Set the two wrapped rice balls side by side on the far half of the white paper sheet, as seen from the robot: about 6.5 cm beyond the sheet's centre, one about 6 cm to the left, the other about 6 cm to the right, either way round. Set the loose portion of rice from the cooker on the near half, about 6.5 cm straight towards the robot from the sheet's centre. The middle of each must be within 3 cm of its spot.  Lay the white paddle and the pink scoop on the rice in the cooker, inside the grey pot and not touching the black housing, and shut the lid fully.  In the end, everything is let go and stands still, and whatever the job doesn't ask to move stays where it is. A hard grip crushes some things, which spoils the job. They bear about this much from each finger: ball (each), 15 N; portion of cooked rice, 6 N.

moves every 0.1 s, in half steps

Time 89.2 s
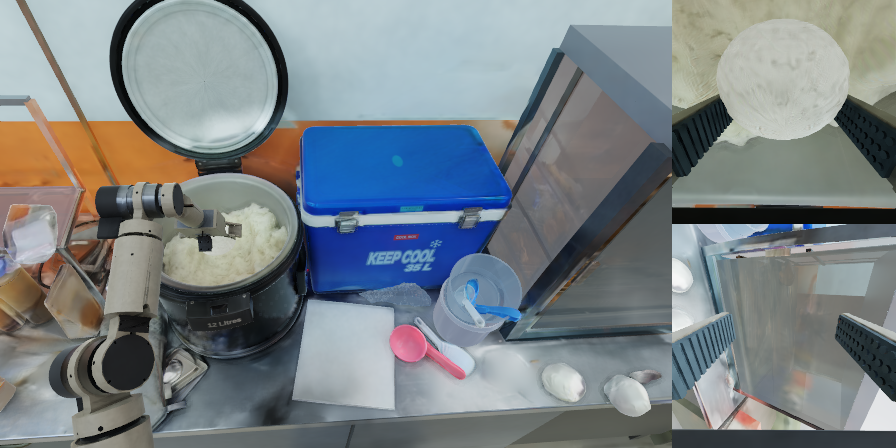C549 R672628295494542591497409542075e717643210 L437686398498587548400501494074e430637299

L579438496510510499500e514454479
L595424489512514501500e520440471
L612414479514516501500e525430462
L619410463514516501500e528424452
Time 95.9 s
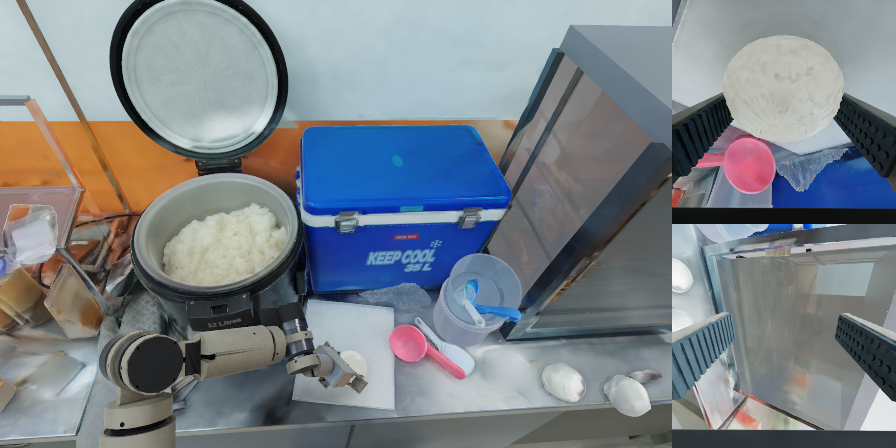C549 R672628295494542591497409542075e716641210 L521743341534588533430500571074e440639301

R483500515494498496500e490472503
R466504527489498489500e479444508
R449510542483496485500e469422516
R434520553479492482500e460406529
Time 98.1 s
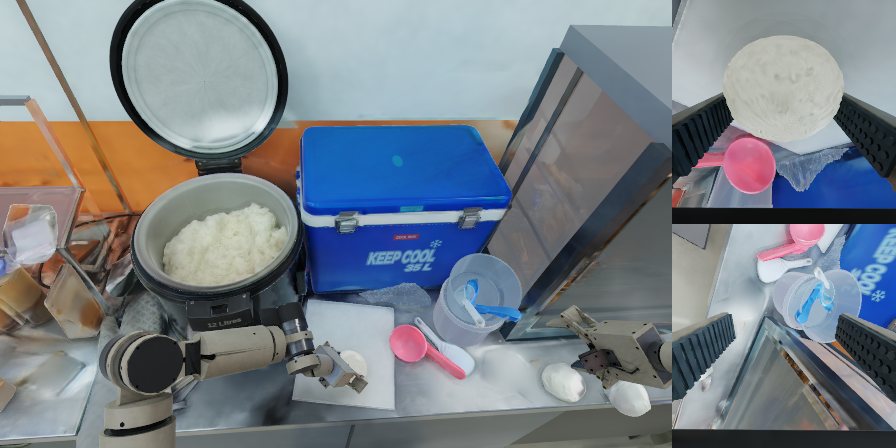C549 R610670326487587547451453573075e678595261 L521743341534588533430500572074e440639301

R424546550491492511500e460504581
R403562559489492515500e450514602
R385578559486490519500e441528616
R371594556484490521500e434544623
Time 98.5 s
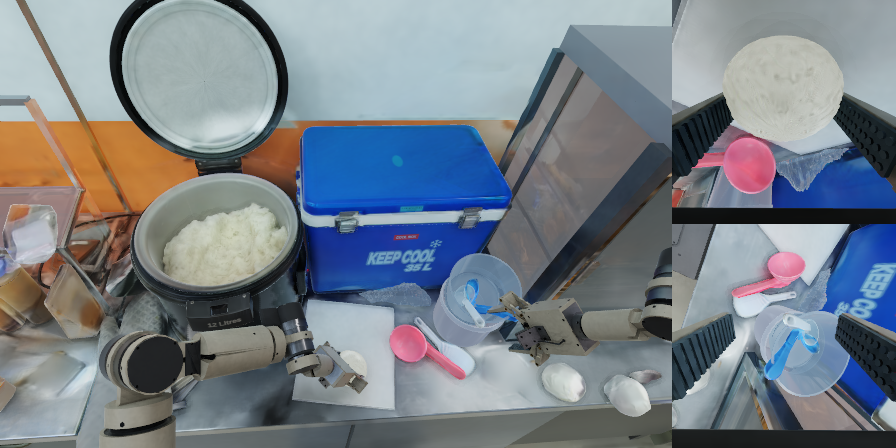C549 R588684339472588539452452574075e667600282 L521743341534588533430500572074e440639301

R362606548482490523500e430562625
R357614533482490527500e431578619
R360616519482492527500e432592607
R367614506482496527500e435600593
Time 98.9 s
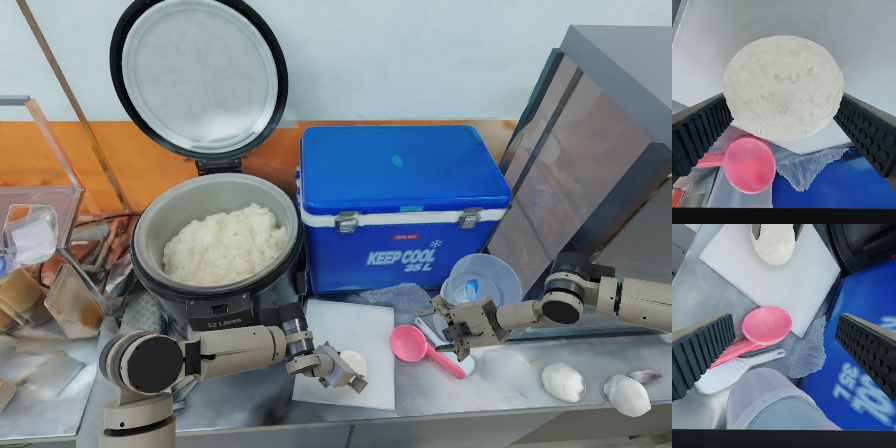C549 R557707346452584526457452577075e652616306 L521743341534588533430500572074e440639301

R376604492484498527500e440600576
R393588484486498523500e447594558
R413570481488498519500e457582541
R435552483491500515500e468562526
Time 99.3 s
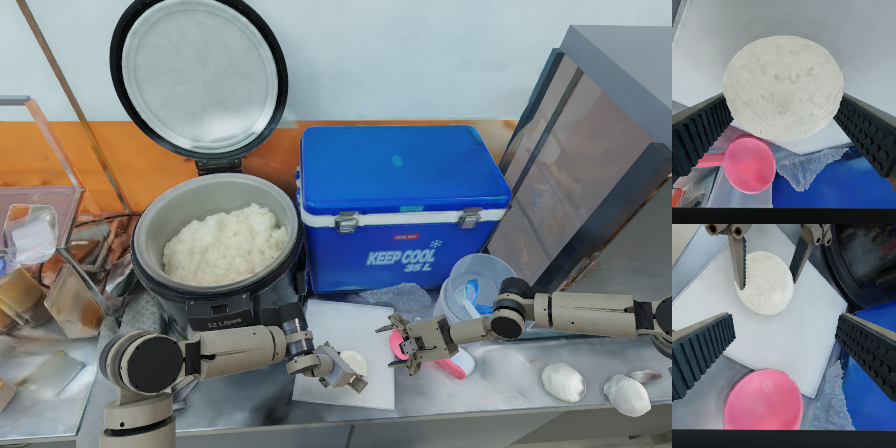C549 R535724344438577518465453581075e642634318 L521743341534588533430500572074e440639301

R465532487493500508500e481536515
R488512495e494514506
hold
hold
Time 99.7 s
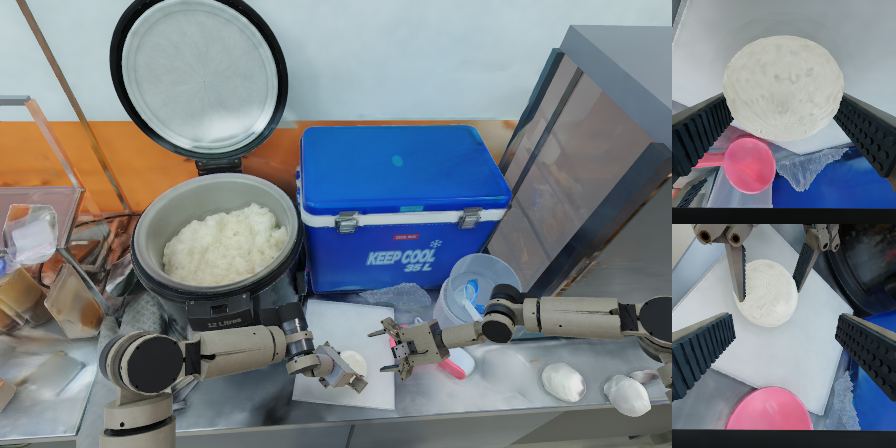C549 R532726343437576516466454582075e640638320 L521743341534588533430500572074e440639301

hold
hold
R500500500500500502460 L500512498
R500500500500500502460 L500524498
R500500500500502500460 L500530498
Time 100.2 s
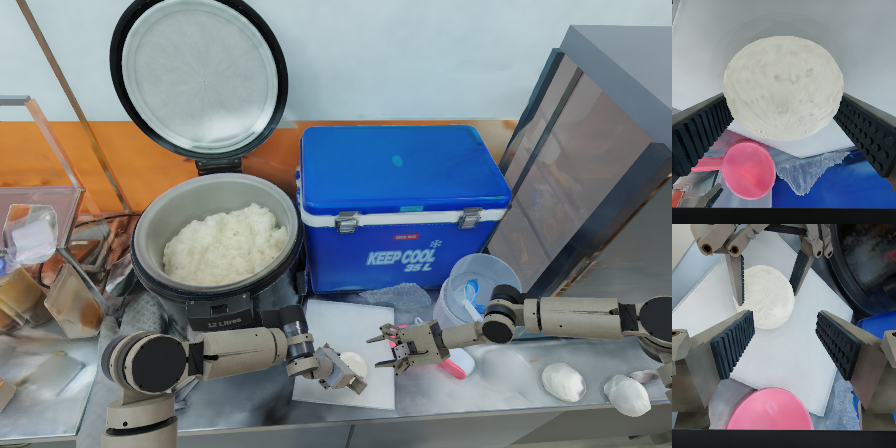C549 R532726343436575516466454582043e641638320 L521746341534588533430500572074e441640301

R500500500500502500460 L500520498
R500500500500500500465 L500508498
R500500500500500500477
R490506499500500500494
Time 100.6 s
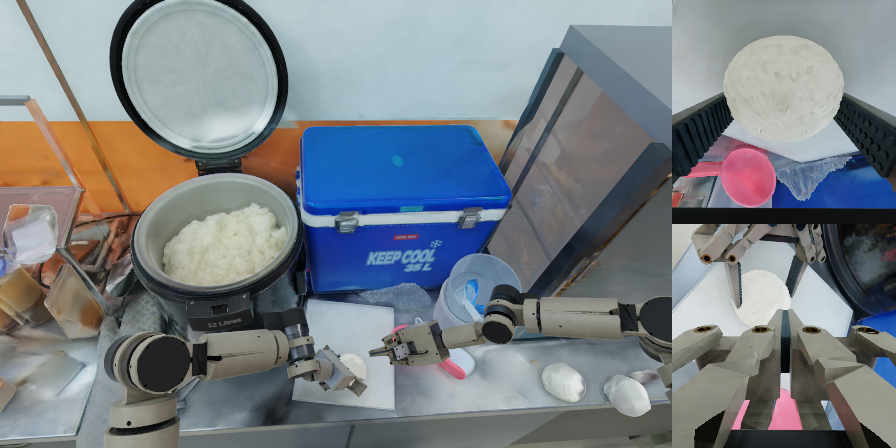C549 R532727343437575517466454582000e640638319 L521747341534588533430500572074e442641302

R480514496
R478518494
R478518496
R478518496
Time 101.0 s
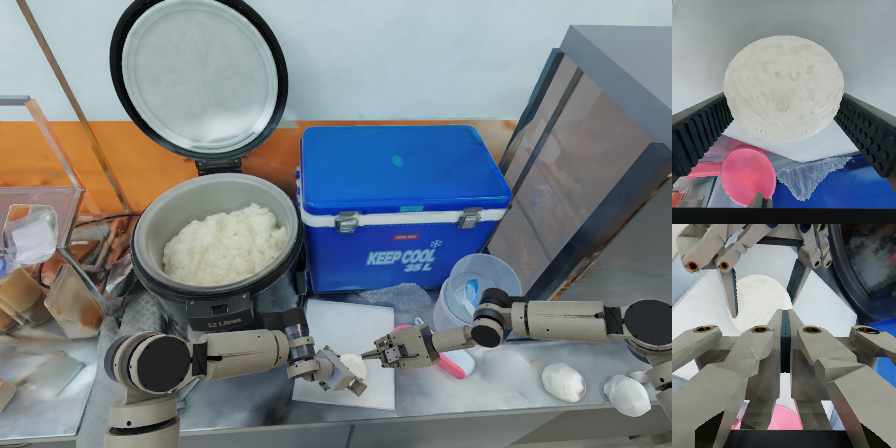C549 R527730342437575517466453582000e635641320 L521747341534588533430500571074e442641302

R478518496
R488512497
R488512497
R480516496
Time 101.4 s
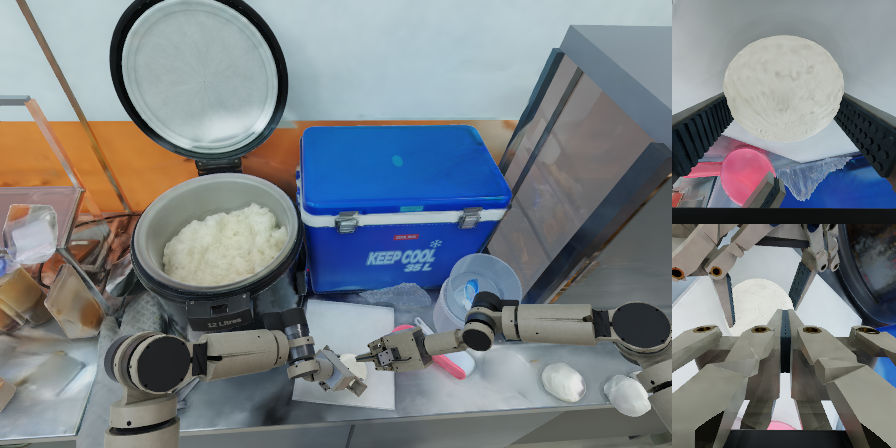C549 R524733342437575517466453582000e632643320 L521748341534588533430500571074e442641302

R478518496
R478518496
R488510497 L500488500
L500476500
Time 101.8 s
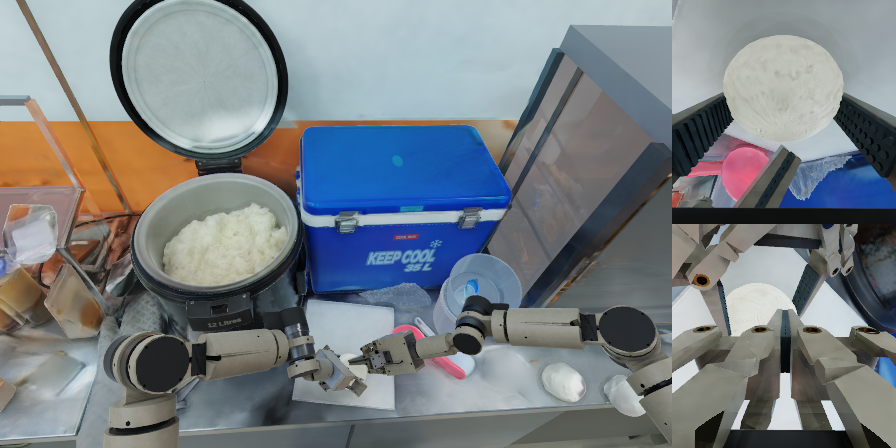C549 R521736341436575516466454582000e628646319 L521746340534588533430500571074e442640301

L500472502
L502474502
R508494501500500500540 L498474498
R518486503500500500540 L490476493
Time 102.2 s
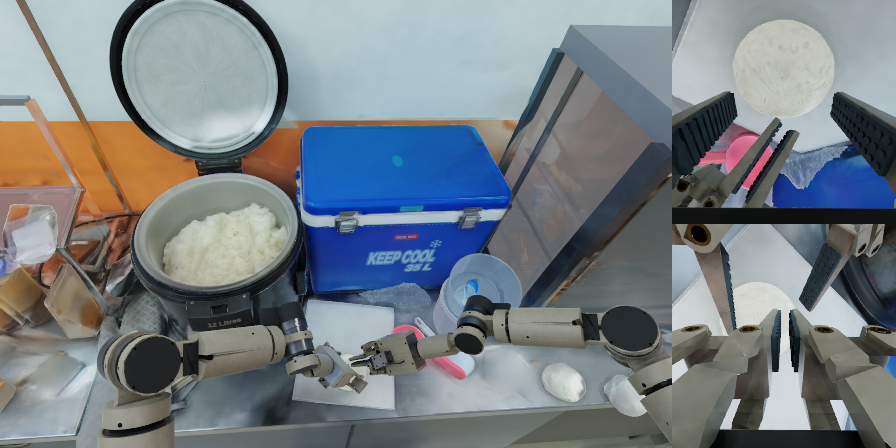C549 R522735341437576516466454582015e629645319 L520741340534588533430500571073e440637300

R522482504500500500540 L489476491
R520482504500500500540 L491474491
R500500500500500500536 L500500500
R500500500500500500525 L500500500
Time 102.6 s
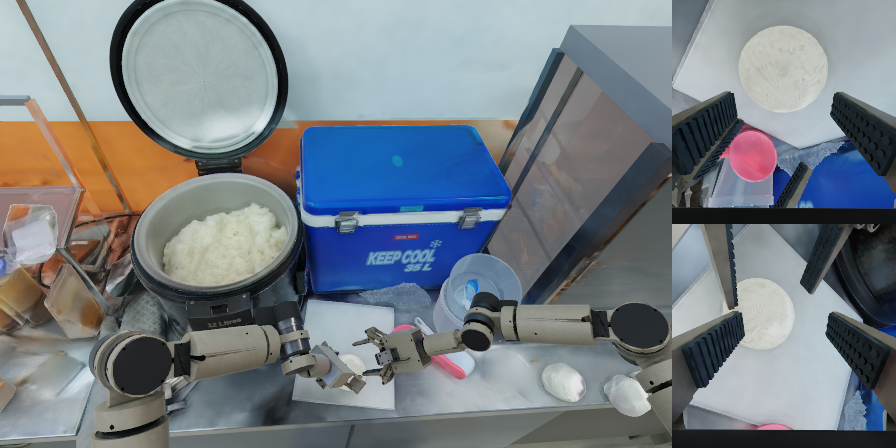C549 R524733342437576516466454582068e632643320 L519738339534588533430500572073e438635299

R504496498500500500511 L496494496
R502496502 L500496500
hold
hold
R510494501 L496488496
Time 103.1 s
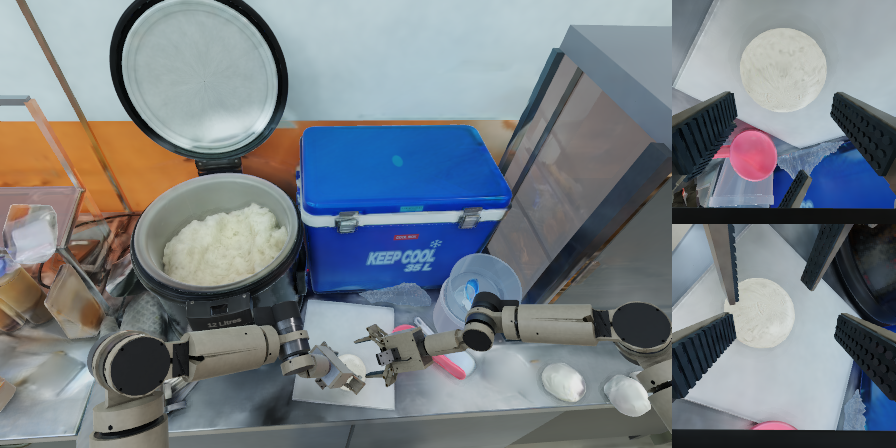C549 R525732342437576516466454582075e633643320 L519737338534588533430500572073e437635299

R518486503 L492478493
R520482506 L490474493
R518484505 L492478493
R510492503 L496488498
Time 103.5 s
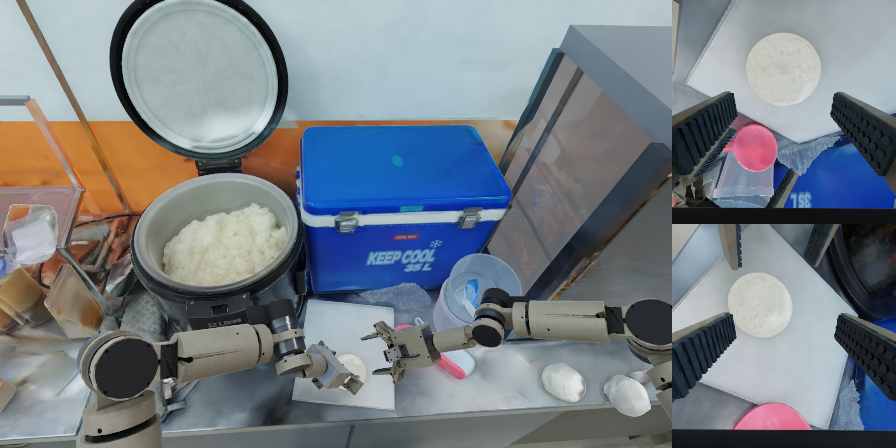C549 R529729342437576516466454582075e636640320 L517733337534588533430500571073e435632297

hold
hold
hold
R508498497496504498500e500488496
R535500483487518493500e501460482
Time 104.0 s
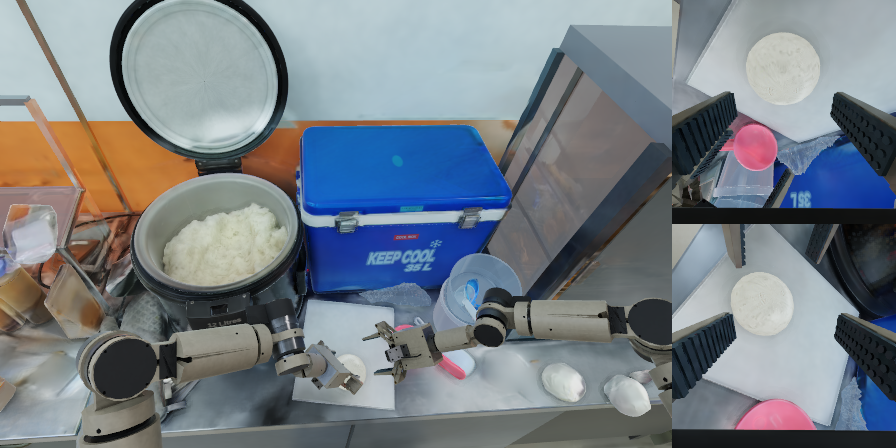C549 R531729341438577516468457585075e637637318 L517733337534588533430500571073e435632297

R570502473475536488500e507430466
R600504478469550486500e510414455
R613504487471558486500e510416447
R605500496479554488500e510430451
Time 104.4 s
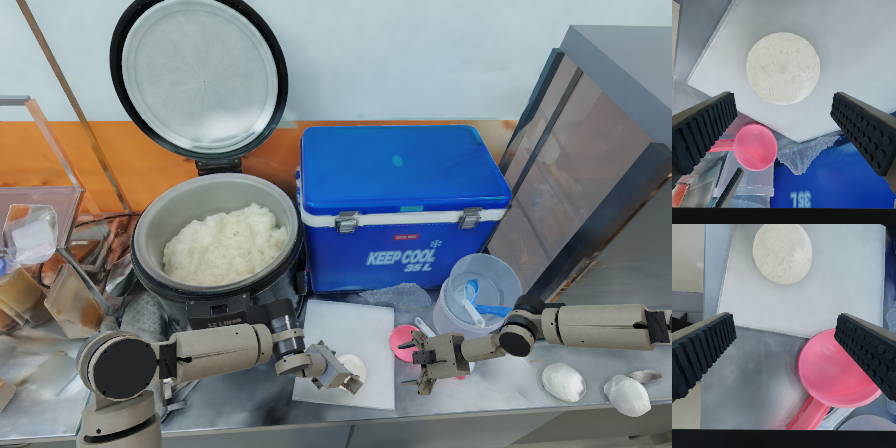C549 R551730337453586519501479598075e638622310 L517733337534588533430500571073e435632297

R570498501488536493500e507456466
R528498502496514498500e503484486
R504500500
hold
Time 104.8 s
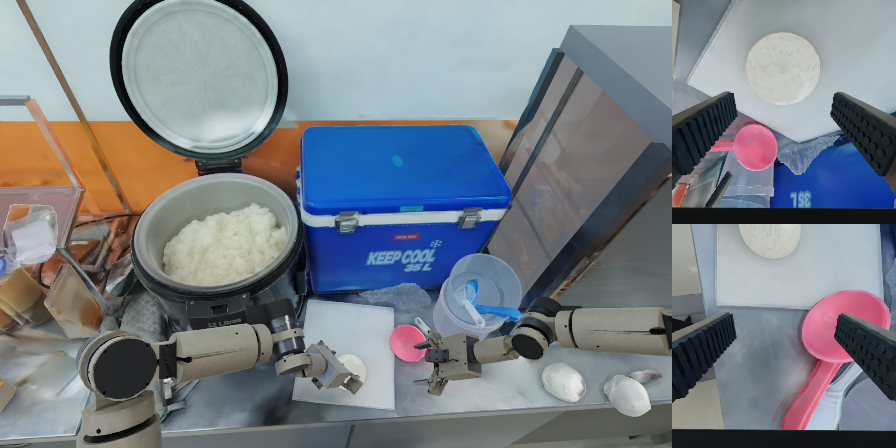C549 R557730337457588521511482598075e639617306 L517733337534588533430500572073e435632297

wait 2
R506504498496508500500e496496496
R522512496490532503500e485486483
R546522502485562507500e474474468
R577526518485582507500e467470457
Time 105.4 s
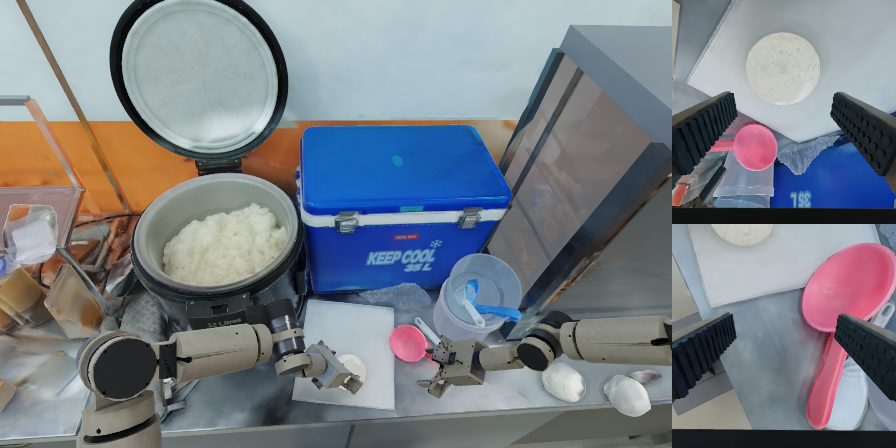C549 R564733337461588527544492589075e635614301 L517733337534588533430500572073e435632297

R601520538492586505500e467470455
R605510546500578504500e473476460
R574502532504550502500e480486472
R529500512502518500500e493494489
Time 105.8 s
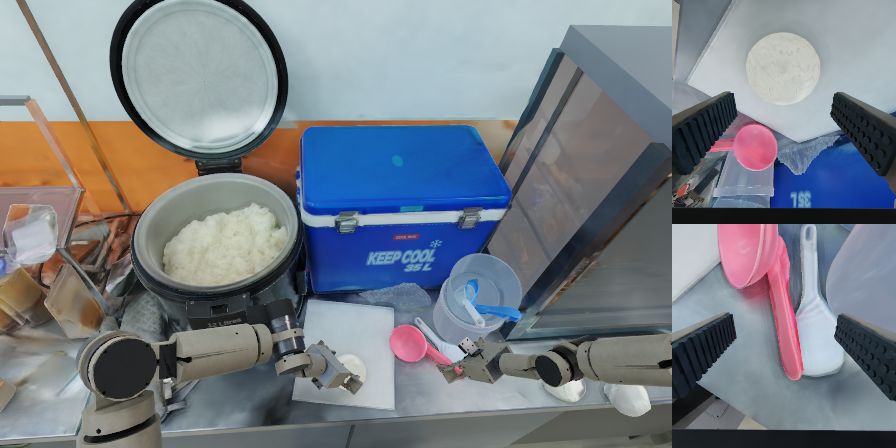C549 R582735345475587542580495560075e631610294 L517733337534588533430500572073e435632297

R506500502
hold
hold
hold
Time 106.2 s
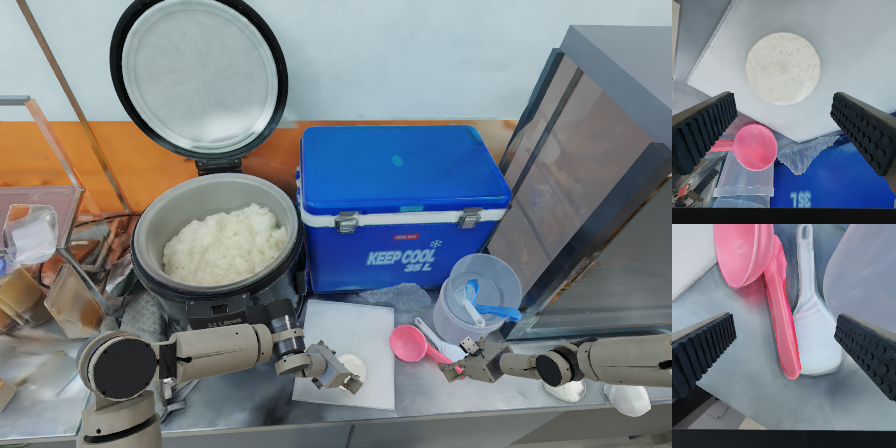C549 R582735345475587542581495559075e630610295 L517733337534588533430500572073e435632297

R496512504500500500467
R493522508500500500467
R493526508500500500474
R493526510500500500491
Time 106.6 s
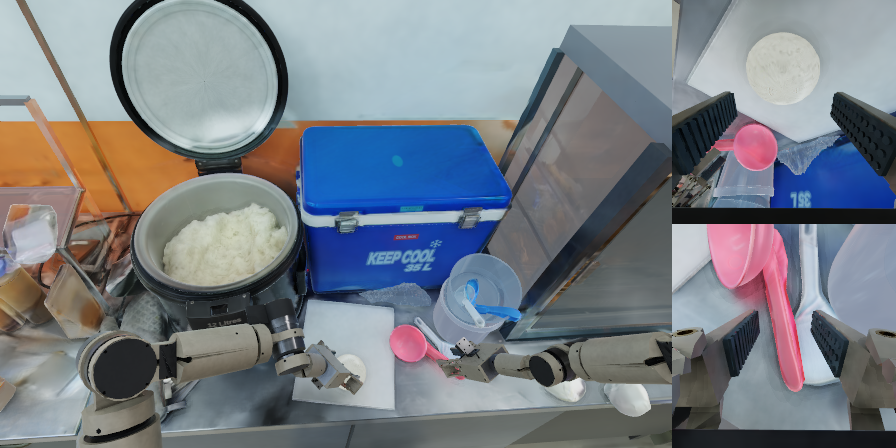C549 R581739346475587542580495559043e629613297 L517733337534588533430500572073e435632297

R493526510
R493526508
R491526507
R493524508
